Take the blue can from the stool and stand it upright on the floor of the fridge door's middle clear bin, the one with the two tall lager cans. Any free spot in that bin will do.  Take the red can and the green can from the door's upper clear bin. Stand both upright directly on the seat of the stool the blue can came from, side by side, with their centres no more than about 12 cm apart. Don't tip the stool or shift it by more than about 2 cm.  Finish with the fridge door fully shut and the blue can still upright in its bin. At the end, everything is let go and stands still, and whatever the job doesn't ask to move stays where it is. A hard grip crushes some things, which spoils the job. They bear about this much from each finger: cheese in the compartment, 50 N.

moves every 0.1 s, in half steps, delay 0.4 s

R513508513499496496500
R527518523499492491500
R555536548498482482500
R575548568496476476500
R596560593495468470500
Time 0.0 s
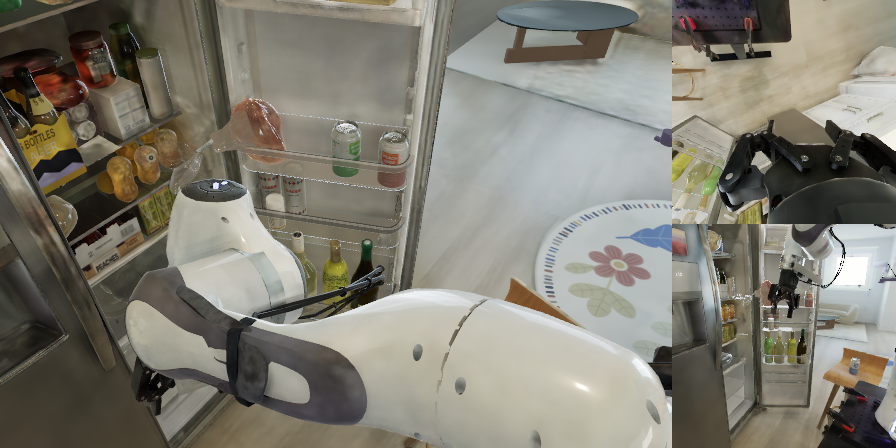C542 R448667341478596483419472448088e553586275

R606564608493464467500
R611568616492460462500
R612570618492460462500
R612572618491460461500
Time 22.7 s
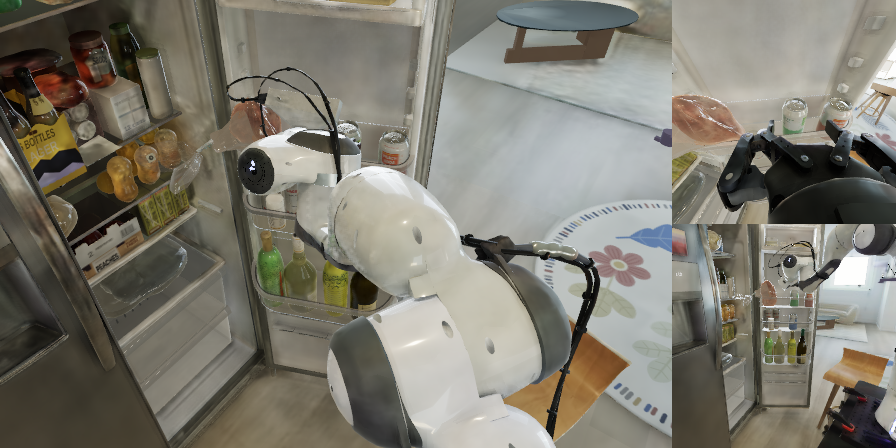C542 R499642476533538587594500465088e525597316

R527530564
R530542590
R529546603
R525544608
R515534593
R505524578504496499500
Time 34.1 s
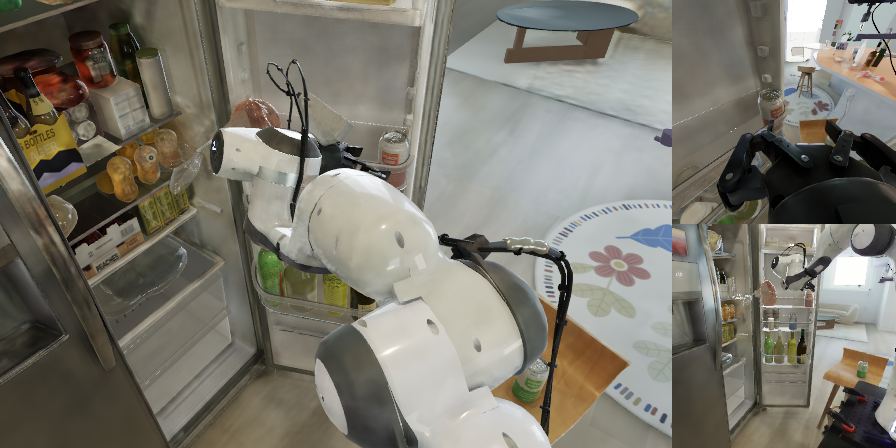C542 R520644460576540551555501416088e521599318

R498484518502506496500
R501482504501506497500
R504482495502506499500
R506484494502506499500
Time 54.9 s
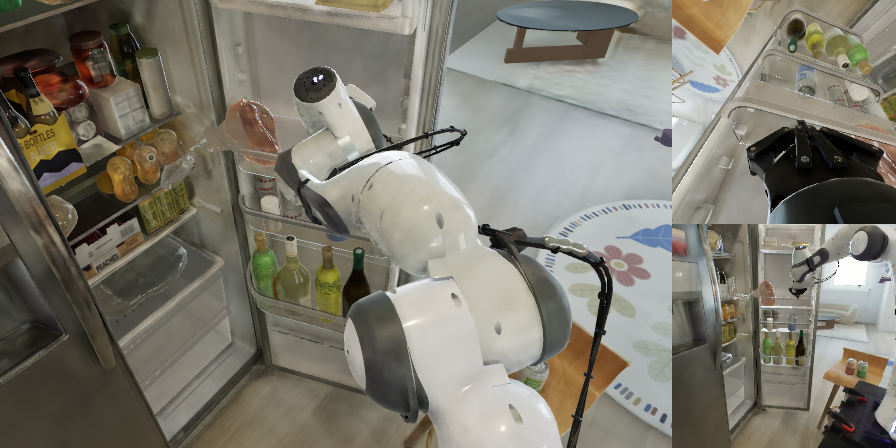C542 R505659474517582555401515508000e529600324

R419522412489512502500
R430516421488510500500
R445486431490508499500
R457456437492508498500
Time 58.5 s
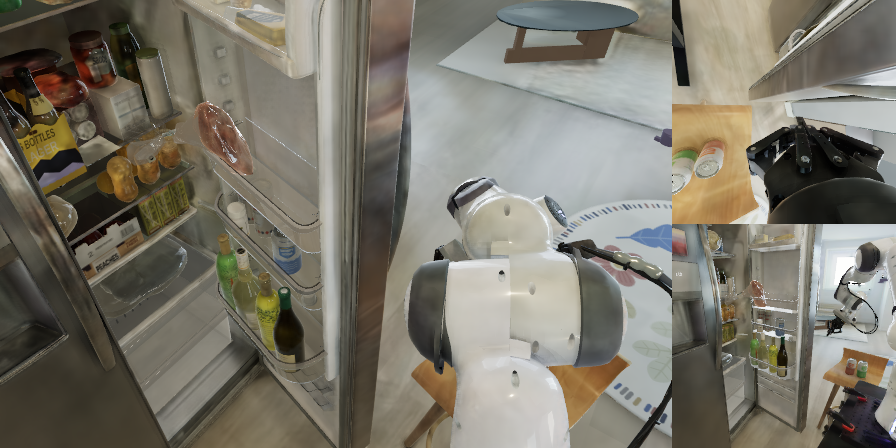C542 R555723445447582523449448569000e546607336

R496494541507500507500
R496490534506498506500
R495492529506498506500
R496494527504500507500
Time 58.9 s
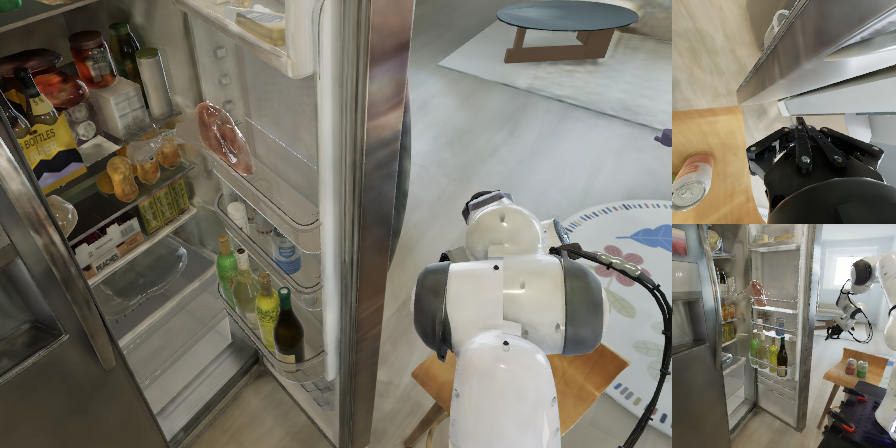C542 R558733453441576528462443573000e550618346

R500498522503500505500
R501502516
R501504509
R501502504
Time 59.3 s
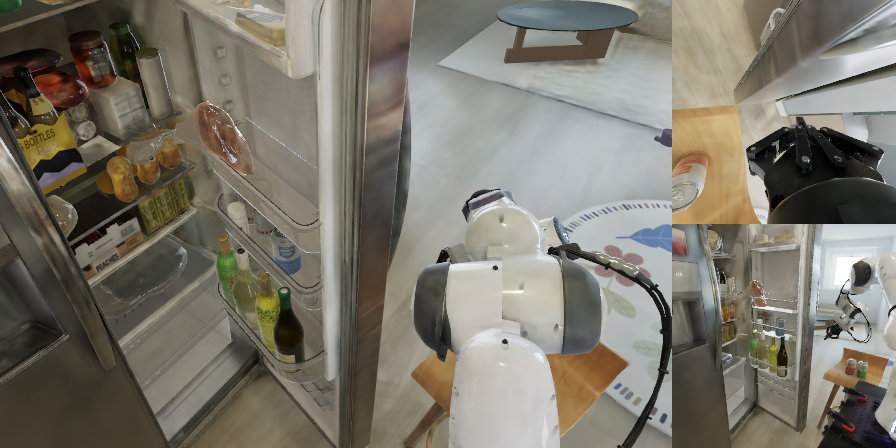C542 R557732456440574529463441572000e551619347

hold
hold
R501496497
R499496496
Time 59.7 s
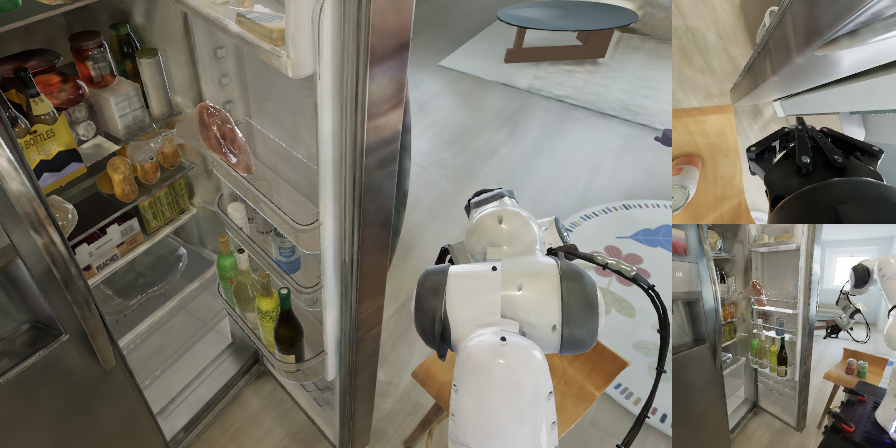C542 R557732458439573530464440572000e551621348

R499498496
R499498496
R499498496
R499498496
R499498496
R499498496
R499498496
R499498496
R499498496
R499498496
R499498496
R481506500501502504500
R463514505502502511500
R430530510502504518500
R406546516502506525500
R393558519501506528500
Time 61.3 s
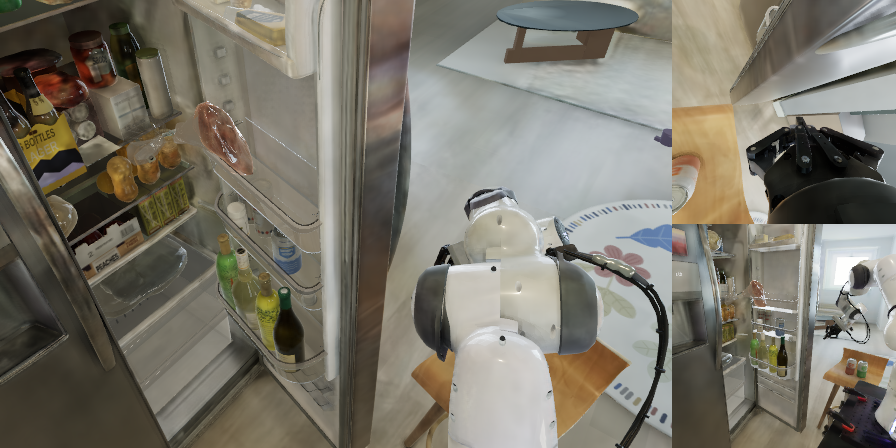C542 R557733458438573530464440571000e551621348

R394570524500508529500
R408566512501506523500
R421556503500506519500
R440540492502504511500
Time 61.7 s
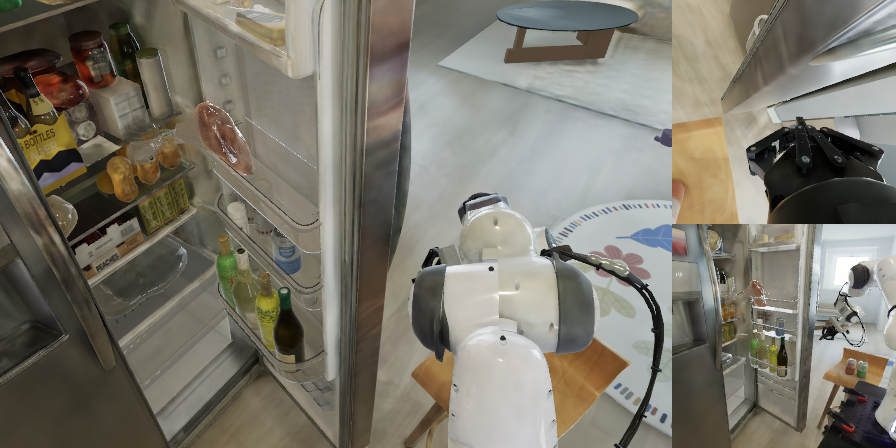C542 R547735459432566532471436571000e550622349

R453528483501504504500
R456520469
R451514458500502500500
R438508438499500498500
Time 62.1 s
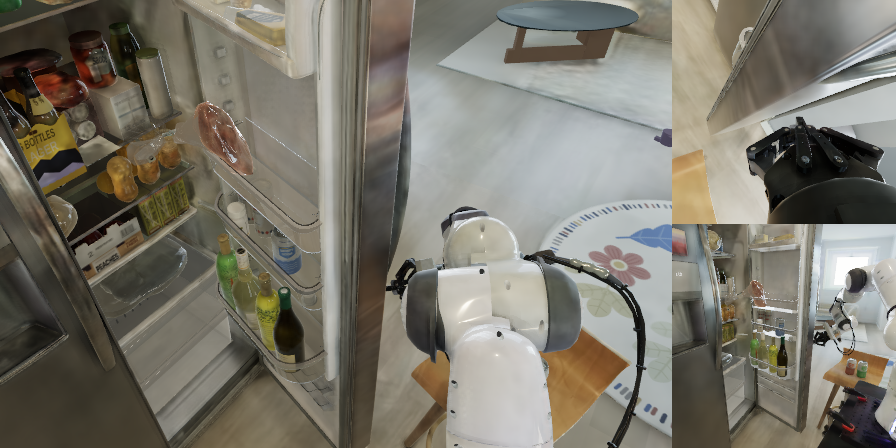C542 R531742459425557534481433571000e549627351

R421504418500496500500
R392504396498492501500
R372502380497488502500
R353502373497486502500
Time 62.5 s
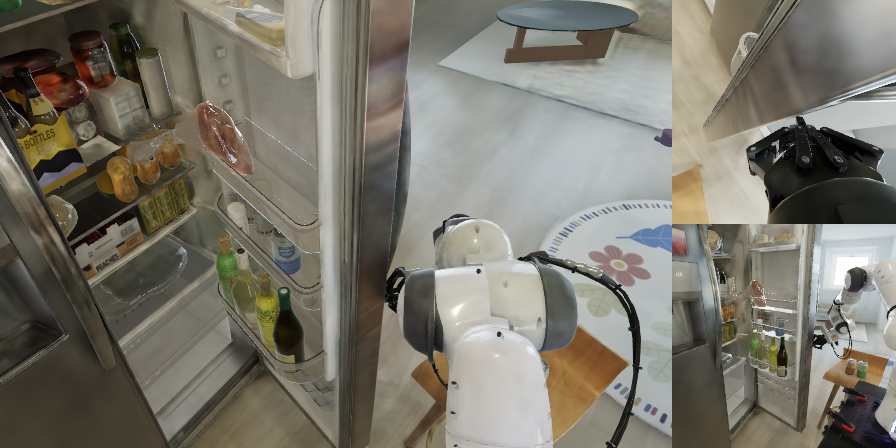C542 R525745456424554535484431571000e547626351

R341502372497486502500
R333500379497486502500
R333500389497488502500
R333500401497488502500
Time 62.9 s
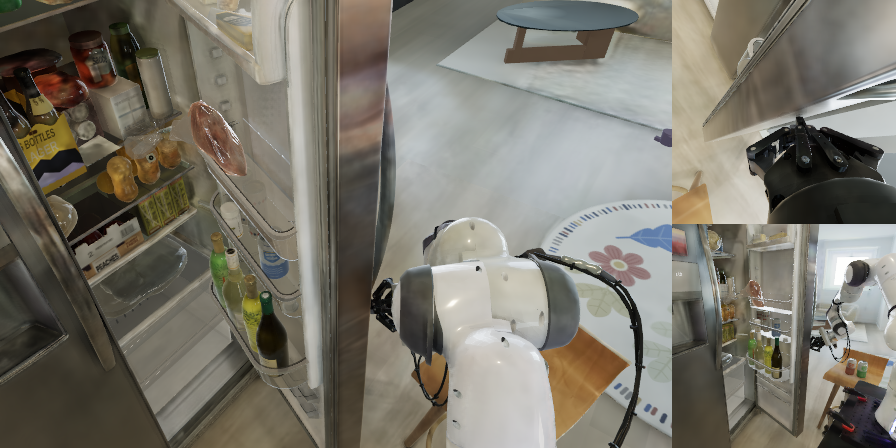C542 R515745445423553535483430570000e544620347

R338498412498488501500
R342498426499490503500
R344498437501490502500
R346498450500490500500
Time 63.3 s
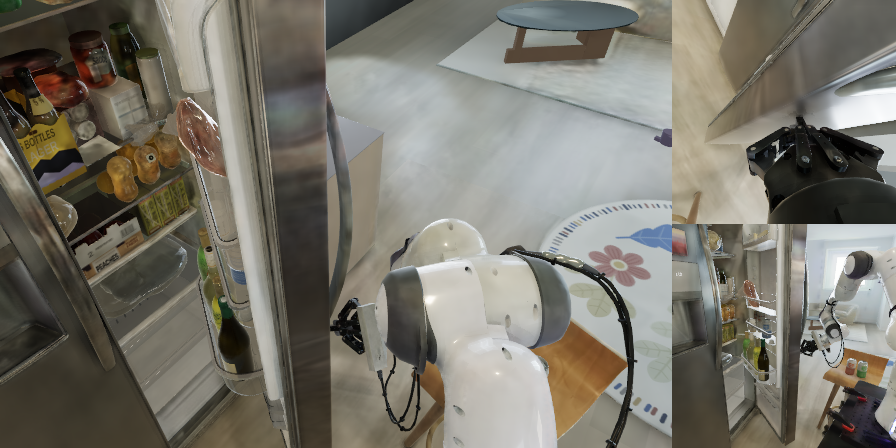C542 R493745430420552530481430569000e538615343

R347500459500490500500
R343500471500492500500
R338502486501492502500
R335508500501492502500
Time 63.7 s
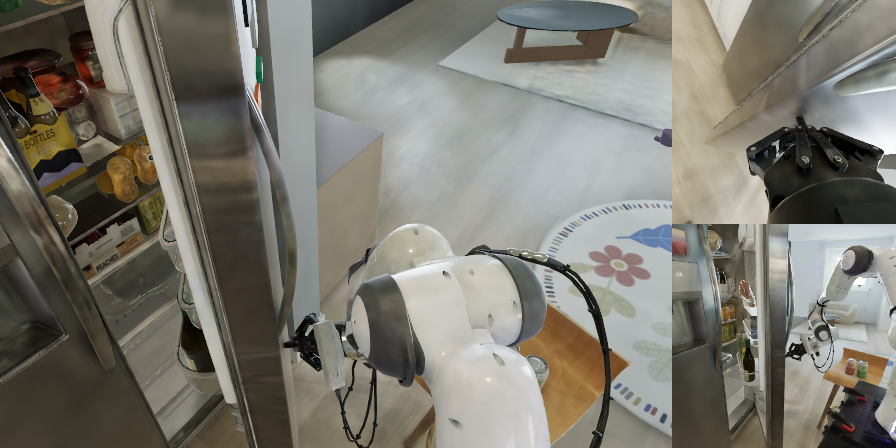C542 R470745419417550526478429567000e531613340

R331514512499492503500
R336518523499494503500
R342520531498496504500
R352520536496496505500
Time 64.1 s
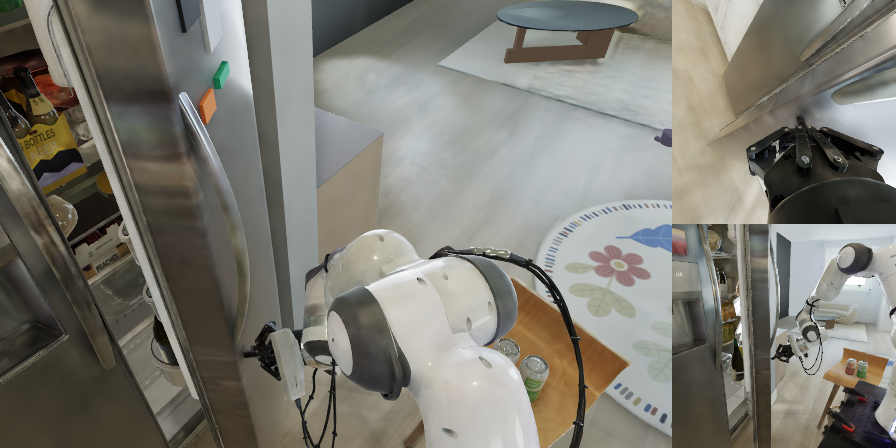C542 R446743412415549521475429565000e522614338

R360520541
R369520544495498503500
R375520546
R383520547497498502500
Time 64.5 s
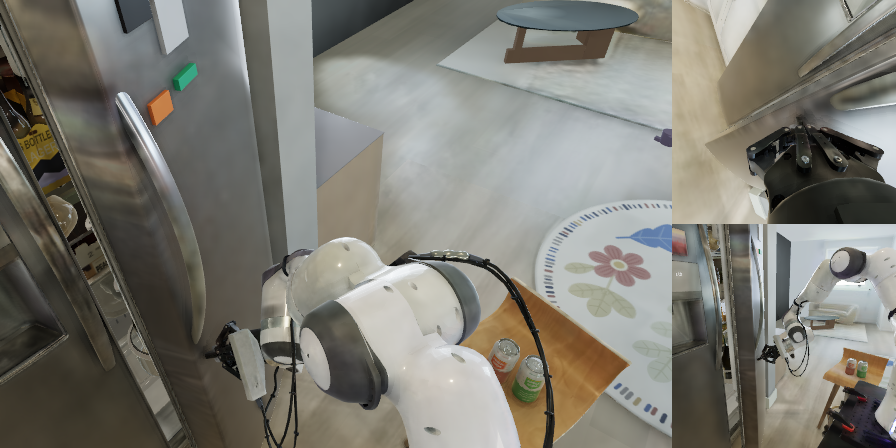C542 R428742411414548518472427563000e516618339

R390520547
R401520545497498502500
R410520544
R421520544
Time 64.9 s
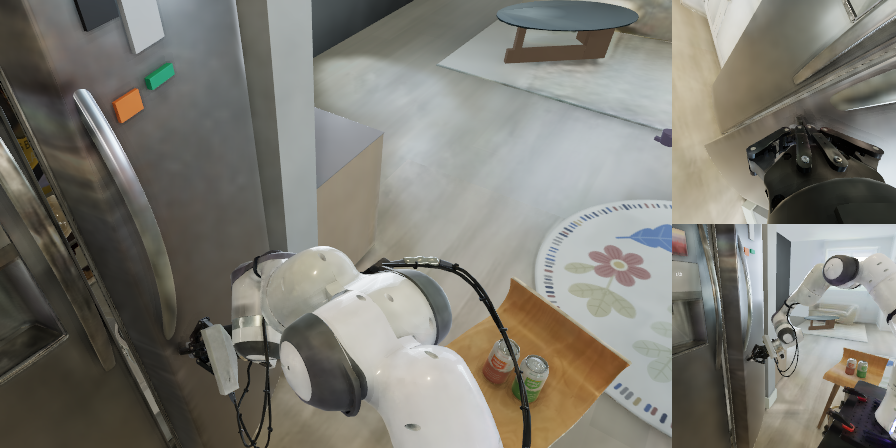C542 R413742414413547515472427562000e509625340

R430524543496500498500
R445526536
R455528534
R471528528
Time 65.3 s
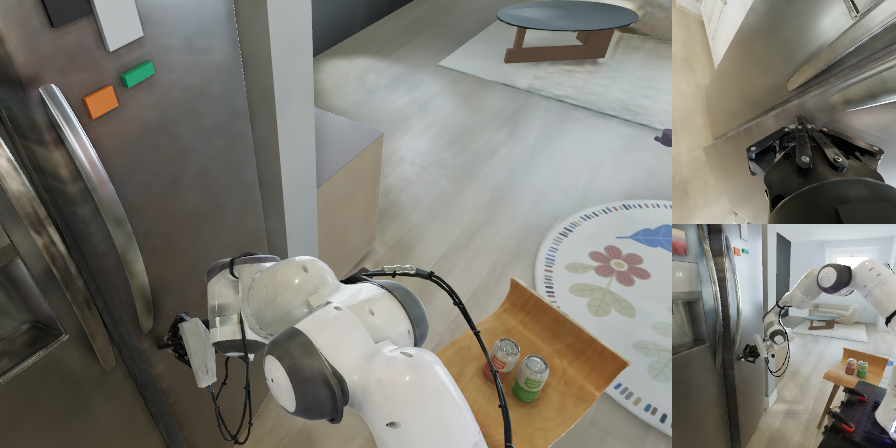C542 R399742418411544513472426561000e504632341

R482526524
R489524519
R492522517
R492522517
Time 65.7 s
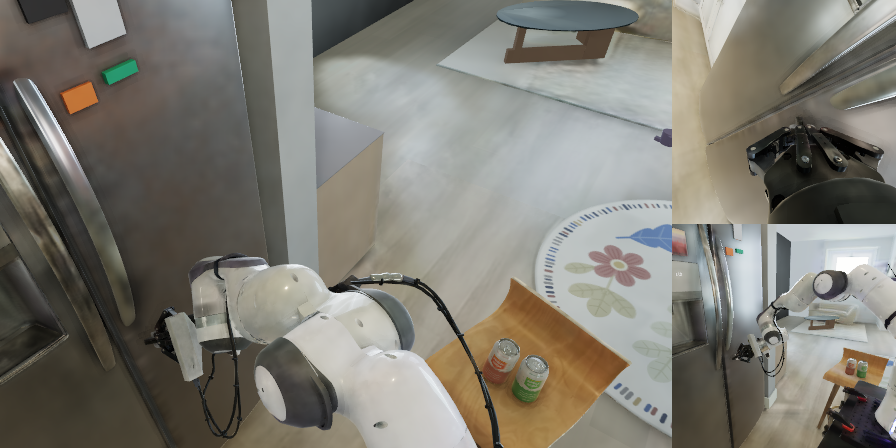C542 R393742420411544512472426561000e501637342

R493522514496504498500
R492520513
R494514509
R494508506
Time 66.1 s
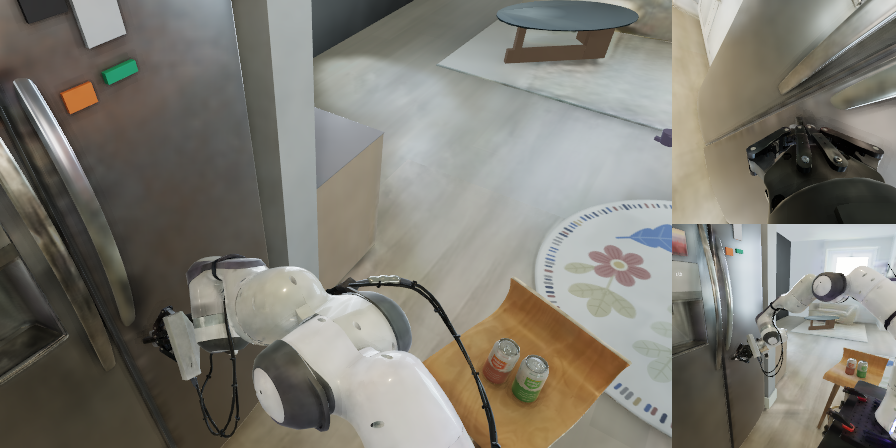C542 R393742421411544512472426561000e500638342

R498500504
R499494503
R499494503
R512486497500500500540
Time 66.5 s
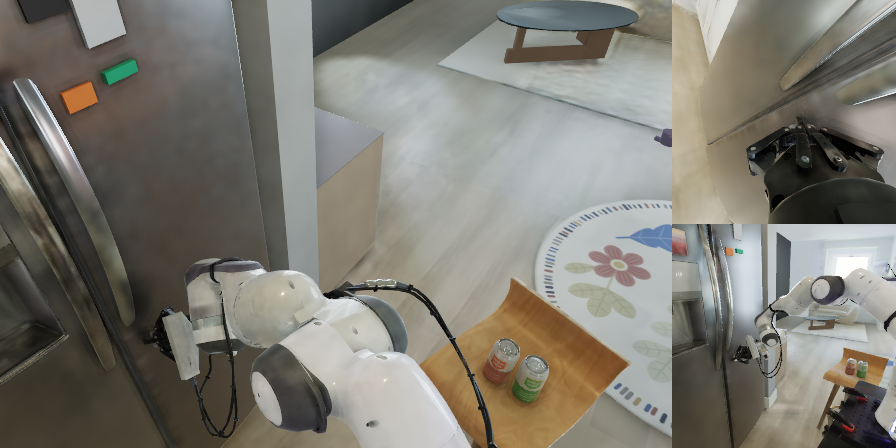C542 R392745422412545513472427562000e499641343

R526480488500500500540
R554466477500500500540
R579448468501500502540
R608430454502500503540
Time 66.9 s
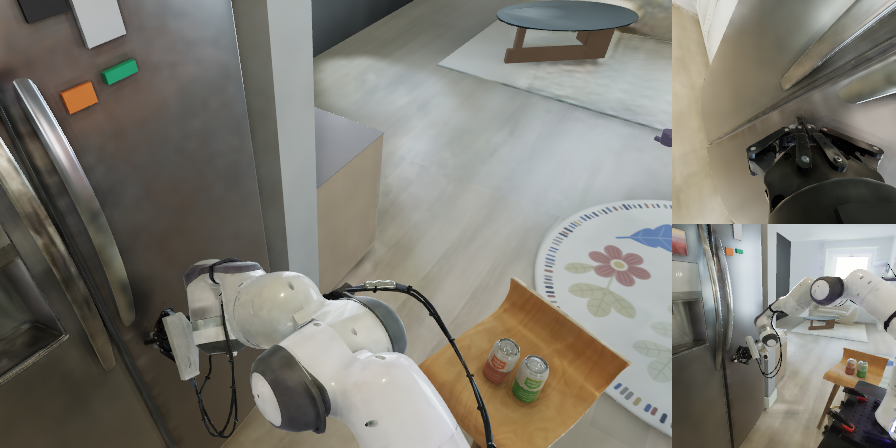C542 R392746422412545513472427563001e499641343

R630422432502498503540
R629426419502498503540
R620432413501496504540
R594442417501496504534
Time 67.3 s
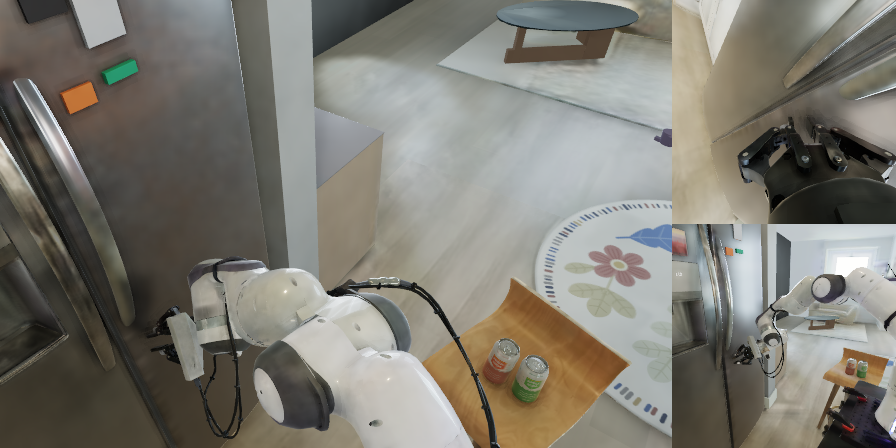C542 R396745422413547513471428563032e501638342

R574454426501496504525
R551466438502496503517
R535474451502496503508
R524480460
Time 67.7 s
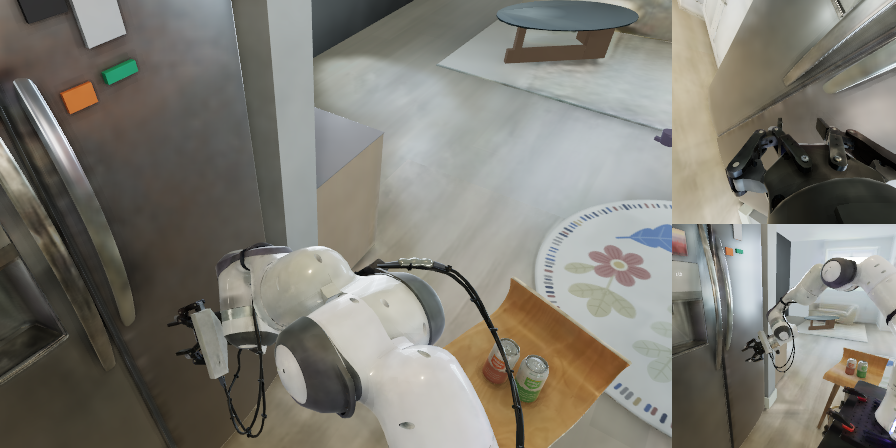C542 R411738418413547514471428563066e509625340

R520482465503498505500
R520484468503498505500
R518484469503498505500
R519488471
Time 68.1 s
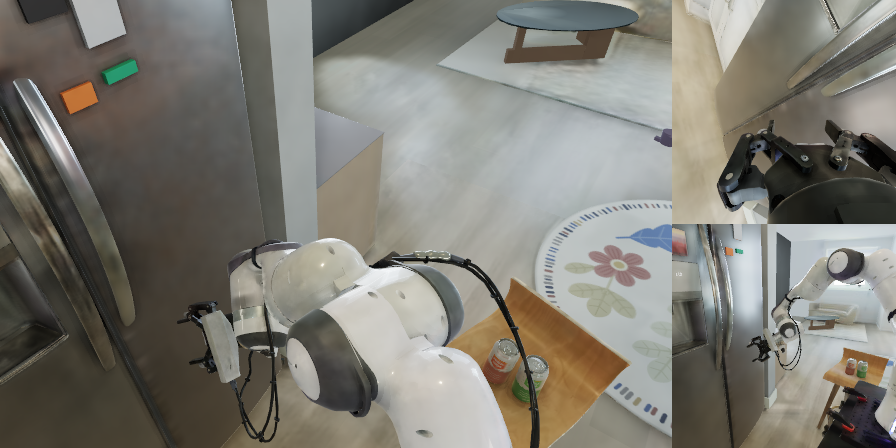C542 R416735414413547513471429564088e512619337

R517496475
R513504480
R507508486
R501508494
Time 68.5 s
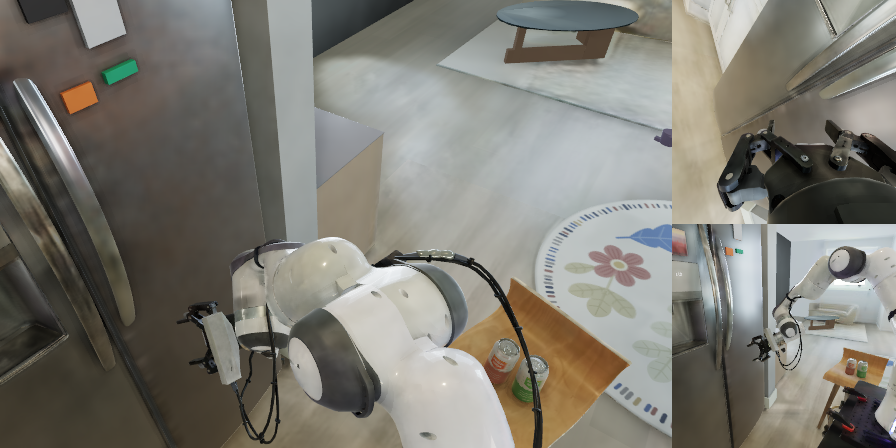C542 R417733412412546513471427562088e513617337

R497506499
R496504505
R496502505
R497502507
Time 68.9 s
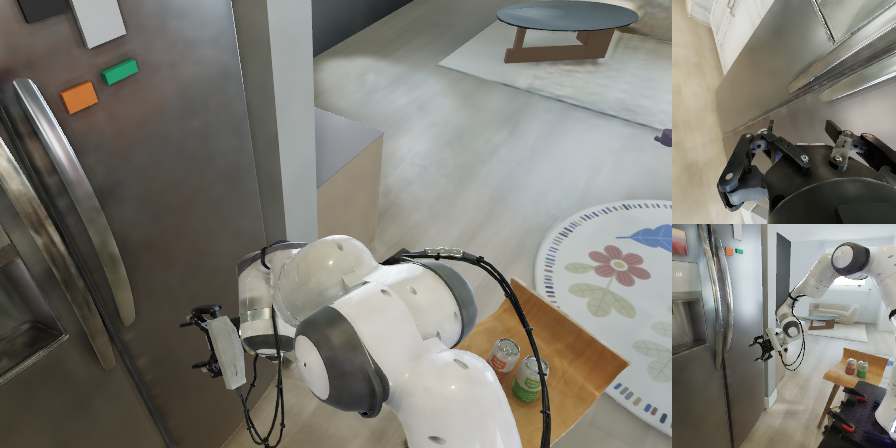C542 R419732409412545513472427562088e515615335

R497502507
R497502507
R497502507
R497502507
R497504507
R498504504
R498506504
R499506503
R499506503
